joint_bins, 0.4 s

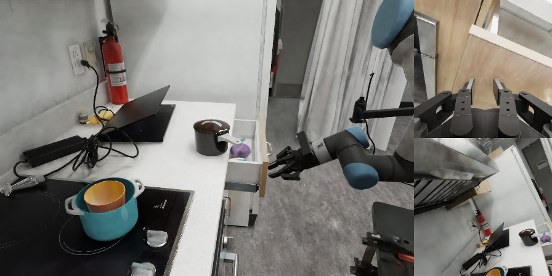R joints -249 -41 123 -188 -36 -96, 499 -356 95, 81 14 -56, 40 -85 36, 28. Camera 375 444 614, 39 -81 -45, -90 -43 0

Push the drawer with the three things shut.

137 133 118 127 130 129 84
